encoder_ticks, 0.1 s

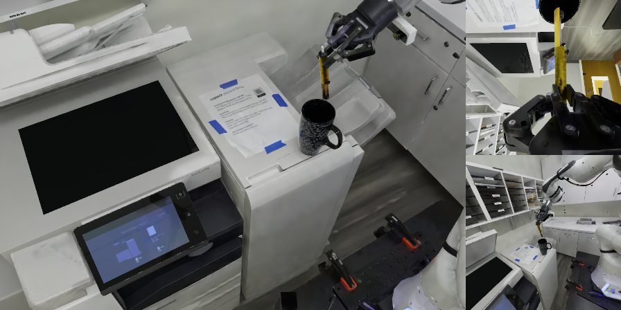R joints 35 -10 -58 -118 41 94 -118, 490 -20 318, 7 78 -62, -100 9 0, 19. Camera -8 529 955, 49 -30 -82, -53 -85 0
2449,1935,1388,703,2519,3116,702,19

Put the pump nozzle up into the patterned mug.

2450,1944,1383,711,2534,3090,694,0
